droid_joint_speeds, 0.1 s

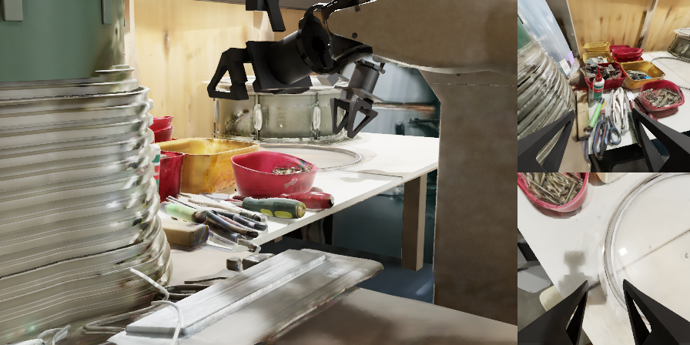R joints 9 -52 12 116 5 -48 57, 424 -276 93, 20 35 -92, 88 -47 1, 52. L joints -53 2 17 -144 8 23 17, 306 276 218, 92 -14 -37, -15 -99 0, 89. Camera -266 1048 275, 56 -81 -18, -82 -57 0

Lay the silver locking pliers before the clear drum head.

[-0.47, -0.07, 0.51, 0.02, 0.21, 0.03, 0.32, 0.42, 0.00, 0.00, 0.00, 0.00, 0.00, 0.00, 0.00, 0.01]
